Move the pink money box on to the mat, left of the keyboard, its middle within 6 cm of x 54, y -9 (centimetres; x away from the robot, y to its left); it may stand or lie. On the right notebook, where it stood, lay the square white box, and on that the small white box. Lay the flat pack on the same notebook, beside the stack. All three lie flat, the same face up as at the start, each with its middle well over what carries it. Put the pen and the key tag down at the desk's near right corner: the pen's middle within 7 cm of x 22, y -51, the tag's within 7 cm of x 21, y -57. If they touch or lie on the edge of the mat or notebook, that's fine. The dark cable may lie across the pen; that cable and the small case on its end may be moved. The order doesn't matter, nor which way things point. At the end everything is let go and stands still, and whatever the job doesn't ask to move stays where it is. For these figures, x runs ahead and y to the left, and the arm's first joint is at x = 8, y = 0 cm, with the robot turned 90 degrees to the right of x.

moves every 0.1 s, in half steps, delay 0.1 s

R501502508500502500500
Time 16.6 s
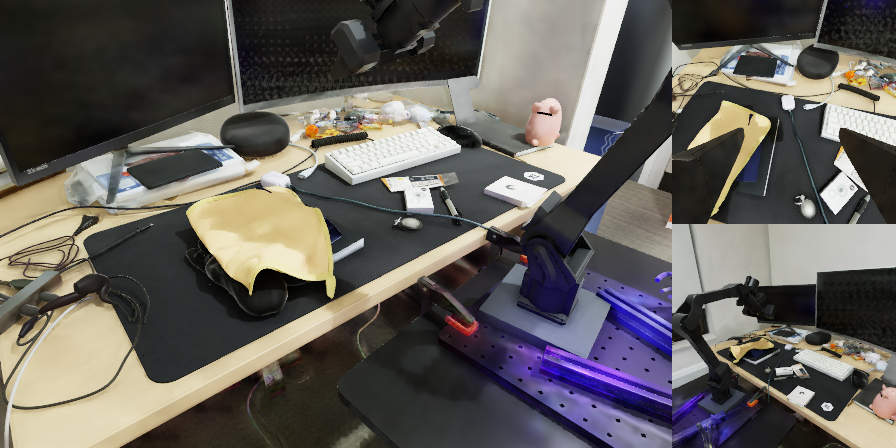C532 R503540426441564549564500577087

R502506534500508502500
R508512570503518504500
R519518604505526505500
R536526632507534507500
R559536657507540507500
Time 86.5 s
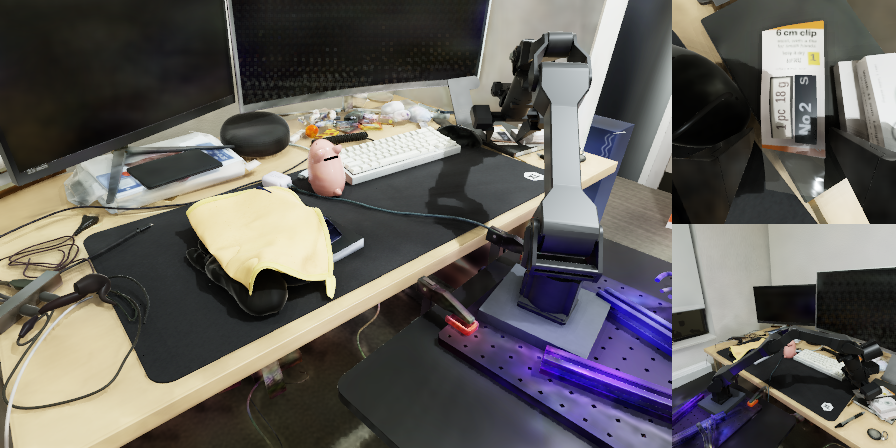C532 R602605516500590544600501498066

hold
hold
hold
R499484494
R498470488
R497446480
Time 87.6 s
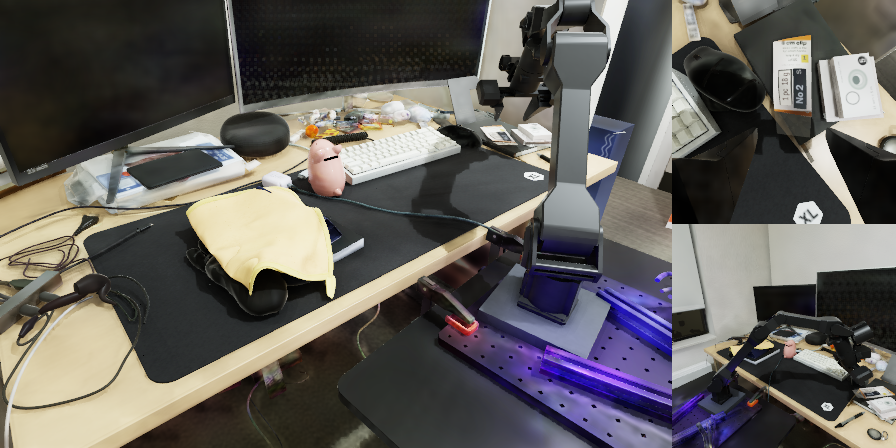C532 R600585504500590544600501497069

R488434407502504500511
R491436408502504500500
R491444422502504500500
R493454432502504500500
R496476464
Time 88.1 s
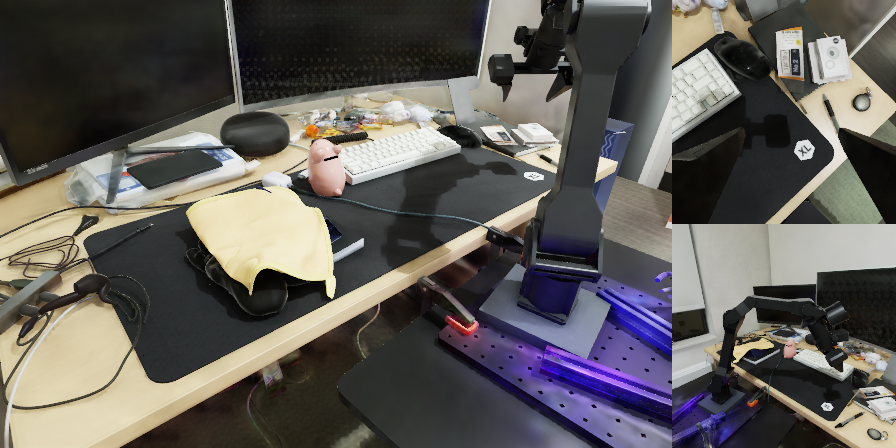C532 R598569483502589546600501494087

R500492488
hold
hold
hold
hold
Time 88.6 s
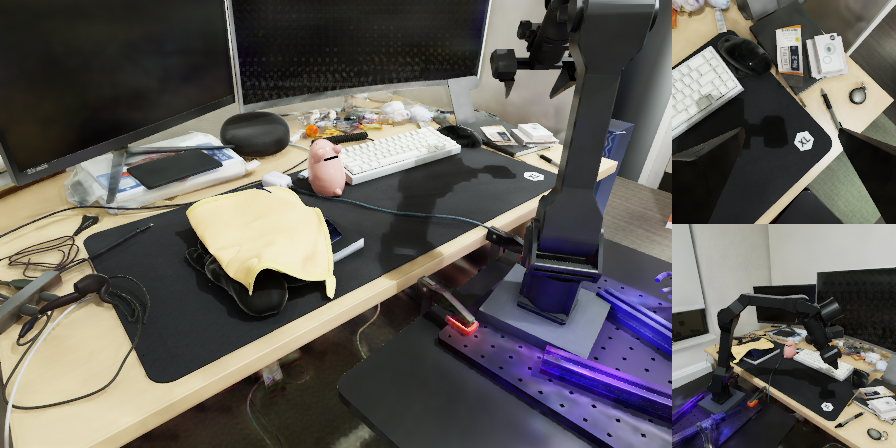C532 R597567480502588547600501493087

hold
hold
hold
hold
hold
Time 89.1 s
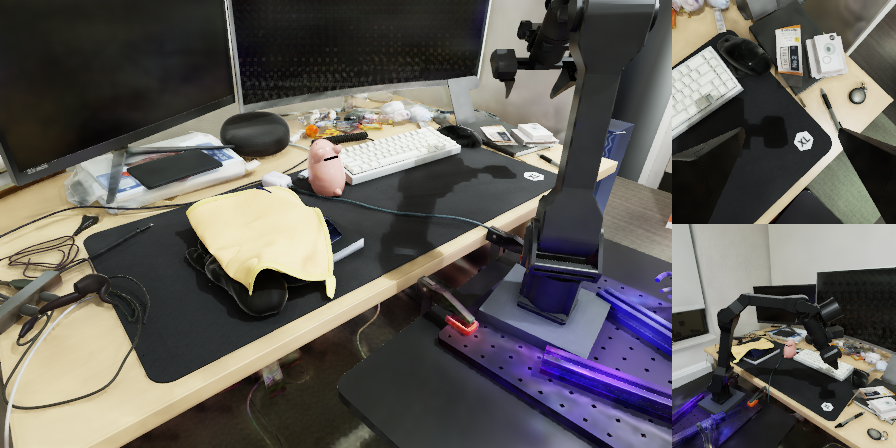C532 R597567480503588547600501493087

hold
hold
hold
hold
hold
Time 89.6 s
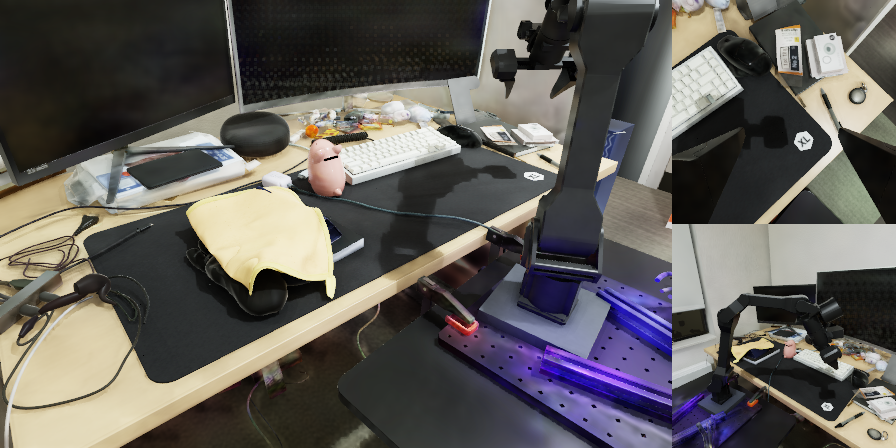C532 R597567480503588547600501493087

done
